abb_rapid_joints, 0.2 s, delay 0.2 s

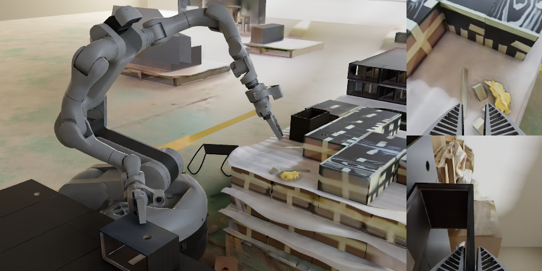R joints -80 -2 -2 -101 -59 -55 -36, 342 -555 79, 53 -85 1, -1 1 100, 14. L joints -64 39 133 -105 -154 4 51, 634 167 170, 50 7 -87, 13 -99 0, 28. Camera 970 -1732 861, -32 88 -34, 94 34 0
T_ROB_R: MoveAbsJ [-80.2,-2.1,-1.8,-101.0,-59.2,-54.7,-35.9], vmax, fine, tool0;
T_ROB_R: g_MoveTo 14.3;
T_ROB_L: MoveAbsJ [-63.5,38.8,132.7,-105.4,-153.7,4.1,50.9], vmax, fine, tool0;
T_ROB_L: g_MoveTo 28.1;

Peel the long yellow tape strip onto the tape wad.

T_ROB_R: MoveAbsJ [-79.5,-1.5,-1.3,-98.7,-58.0,-53.3,-36.9], vmax, fine, tool0;
T_ROB_R: g_MoveTo 0.0;
T_ROB_L: g_MoveTo 30.2;
